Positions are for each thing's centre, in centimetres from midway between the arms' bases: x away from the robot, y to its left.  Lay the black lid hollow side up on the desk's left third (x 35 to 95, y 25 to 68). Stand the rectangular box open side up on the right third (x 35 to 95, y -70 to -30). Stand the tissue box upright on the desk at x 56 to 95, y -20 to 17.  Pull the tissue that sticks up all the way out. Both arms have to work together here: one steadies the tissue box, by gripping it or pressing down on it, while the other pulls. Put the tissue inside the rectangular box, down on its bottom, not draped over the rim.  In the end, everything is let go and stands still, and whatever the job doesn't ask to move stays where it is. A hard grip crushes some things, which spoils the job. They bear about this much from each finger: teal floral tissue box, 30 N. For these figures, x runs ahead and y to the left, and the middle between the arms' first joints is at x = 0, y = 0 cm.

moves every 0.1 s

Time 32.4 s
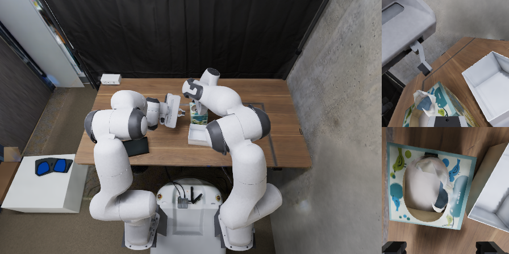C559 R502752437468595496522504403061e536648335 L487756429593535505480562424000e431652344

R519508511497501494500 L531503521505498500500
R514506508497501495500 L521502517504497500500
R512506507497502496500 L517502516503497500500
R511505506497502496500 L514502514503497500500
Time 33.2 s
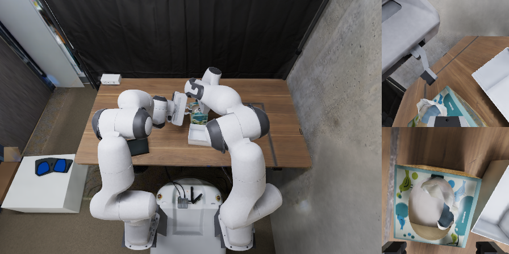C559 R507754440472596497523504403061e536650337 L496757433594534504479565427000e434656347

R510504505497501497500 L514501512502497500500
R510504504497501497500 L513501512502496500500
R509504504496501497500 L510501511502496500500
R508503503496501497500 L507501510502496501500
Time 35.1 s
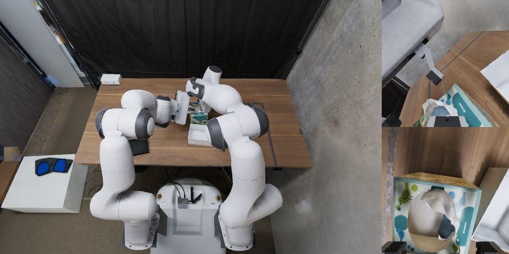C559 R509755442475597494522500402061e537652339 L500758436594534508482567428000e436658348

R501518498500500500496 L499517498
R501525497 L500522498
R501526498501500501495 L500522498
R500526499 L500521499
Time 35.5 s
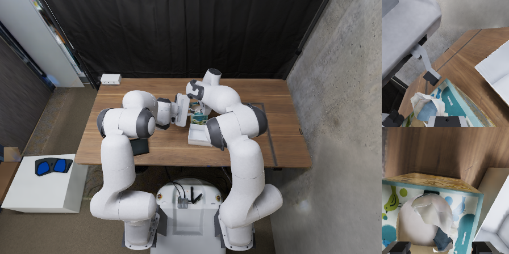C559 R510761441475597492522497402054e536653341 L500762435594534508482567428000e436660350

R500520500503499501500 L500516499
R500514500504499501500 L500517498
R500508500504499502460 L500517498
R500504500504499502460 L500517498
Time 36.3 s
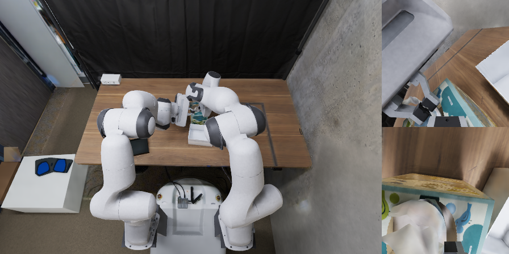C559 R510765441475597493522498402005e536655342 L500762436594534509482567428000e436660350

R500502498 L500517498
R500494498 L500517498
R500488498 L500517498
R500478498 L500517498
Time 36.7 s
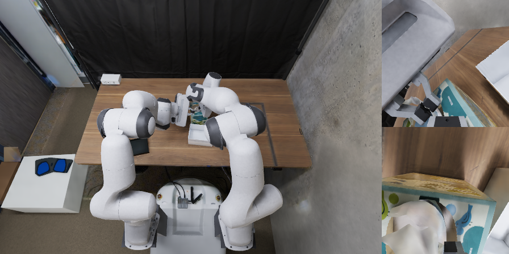C559 R510765441474596494522500403005e536655342 L500762436594533509483567428000e436660350

R500467497 L500517498
R501455495 L500517497
R503446491 L500517496
R505441487 L499517496
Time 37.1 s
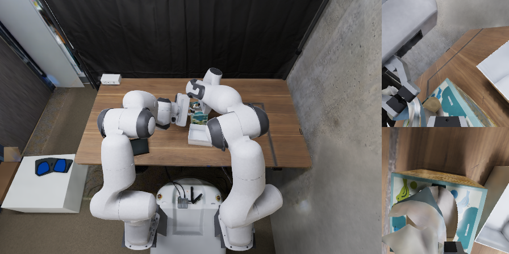C559 R509755442472596497523503403004e537651339 L500762436594533509483567428000e436660350

R507440484497501498496 L499517496
R507453483497501497496 L499517496
R506455482497501497496 L499517496
R506455482496501496496 L499517496
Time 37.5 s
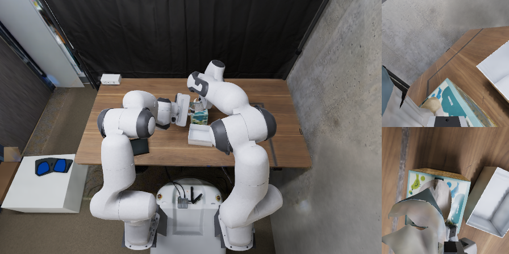C559 R510741440472596497524504403004e540645333 L500762436594533509483567428000e436660350

R506463483496502496496 L499517496
R506465481496499496496 L497514496
R506467479497496496496 L495511496
R506476475497489496496 L491504495
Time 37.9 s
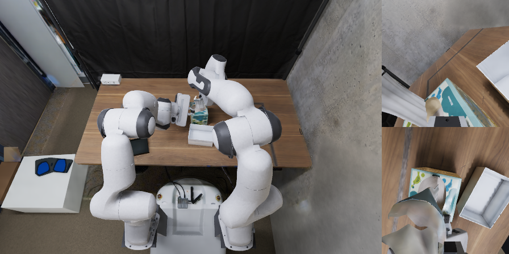C559 R510732438472596496527503404004e542642328 L500762436594533509483567428000e436660350

R507483471497484496496 L487498495
R507491468498478497496 L483491494
R507496467498476497496 L479484494
R507499467498474497496 L478477492
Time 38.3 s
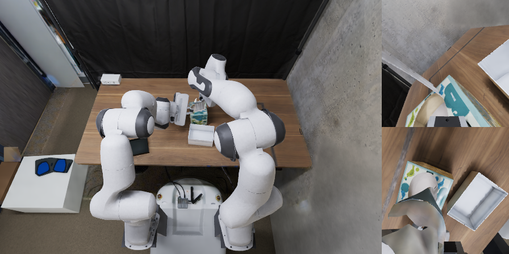C559 R511730432474596490546503411004e543640325 L498761438594533511484568428000e435659350

R507499467498474497496 L478472488498502501500
R507499467498473497496 L479469484497503501500
R508498467498473497496 L479468482496503501500
R509500467498473497496 L478471480496503501500
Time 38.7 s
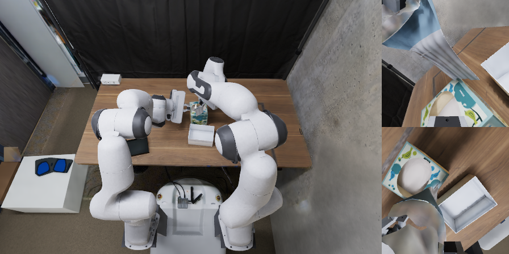C559 R511732425479596484568503426004e543638323 L493755438593534512484569429000e433656347

R509501467498473497496 L476474478496503501500
R510504467498473497496 L475479475496504500500
R510506467499473497496 L474482474495504500500
R510507468499474498496 L473484473495503500500
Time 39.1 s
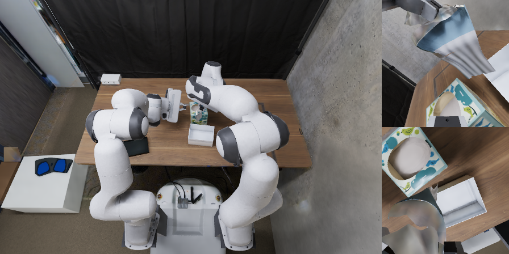C559 R511735417484597479585503447004e543637320 L487751436593534512484569429000e431652344

R510506469499475498496 L474485474495503500500
R509502476499481498496 L480486476496503500500
R509501480500484497496 L483486477496503500500
R509500482500486497496 L486487478496503500500
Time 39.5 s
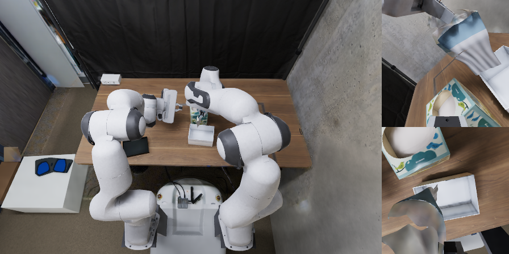C559 R512738411489596476594502465004e544636319 L481749434593534512484569429000e429650341

R508500484500487497496 L487488478496504500500
R508500485500488498496 L487489479496504500500
R508500486501489498496 L487489480496504500500
R508499487501489497496 L487489480496503500500
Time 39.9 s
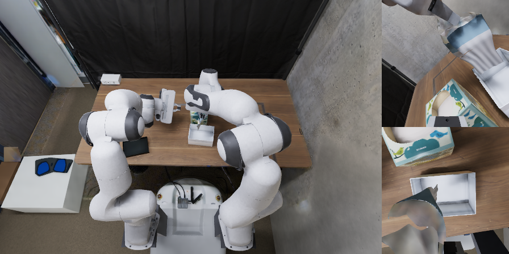C559 R512740408491596474597502477004e544636318 L479748433593534511484568429000e428649340

R508499488501490497496 L487489480496503500500
R507498490501491497496 L489490480496503500500
R506497493501494498496 L491490481497503500500
R506496495502497498496 L493491483497503500500
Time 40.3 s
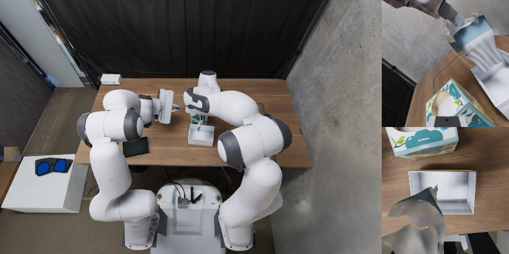C559 R513741406494596473599502485004e544635317 L477748432593534512484568429000e428648339

R506495496502498498496 L495492483497504500500
R506495497501499497496 L496492484497504500500
R506494497501499497496 L496493484497504500500
R505495497 L496493487497502500500
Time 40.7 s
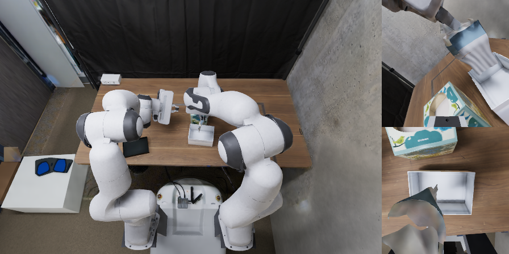C559 R514741405495596474599502487004e544635316 L476747430594534509482568429000e428647338

R503496497 L497494491497501500500
R502498498 L498496495
L500499498
hold
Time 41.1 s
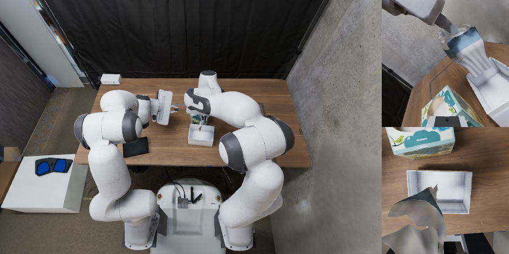C559 R514740405496597475599501487004e545634315 L475745428594534508482566427000e427645336

L501502501
L501502502
L501502502
L501502502
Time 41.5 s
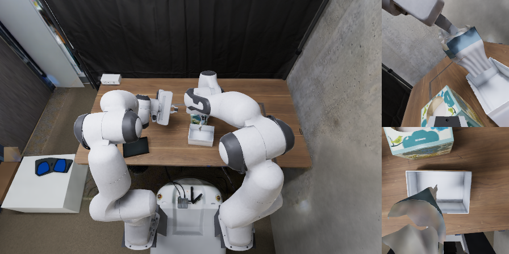C559 R514740405496597475599500486004e545634315 L475745427594534508482566427000e427645336

L501502502
L501502502
L501502502
L501502502
L501502502
L501502502
L501501502
L501500503
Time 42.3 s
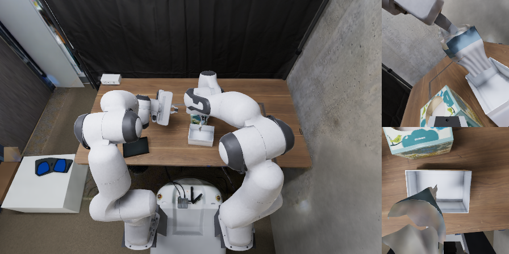C559 R514740404496597474599500486004e545634315 L475746427594534508482566427000e427646336

L501500503
L501500503
hold
hold
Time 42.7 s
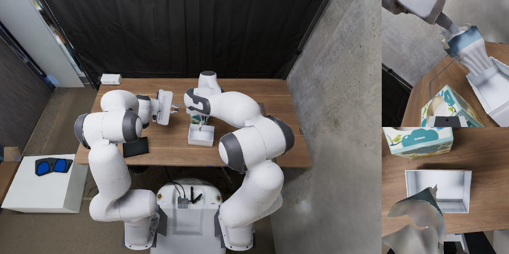C559 R514740404496597474599500486004e545634315 L475746428594534508482566427000e427646337

hold
hold
hold
hold
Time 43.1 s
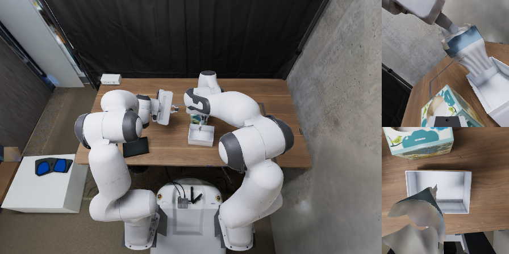C559 R514740405496597474599500486004e544635315 L475746428594534508482566427000e428646337

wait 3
R500510500
R500521500
R499535501
R498546502
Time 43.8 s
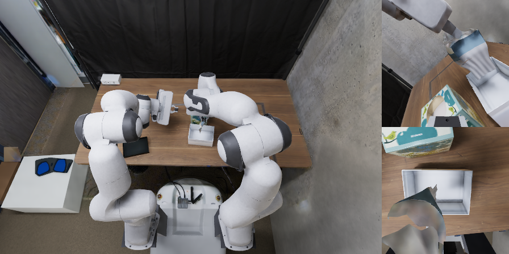C559 R514745405497596473599499486004e544636318 L475746428594534508482566427000e428646337

R498539502
R497542501
R497543501502499502497
R497534500503499503497
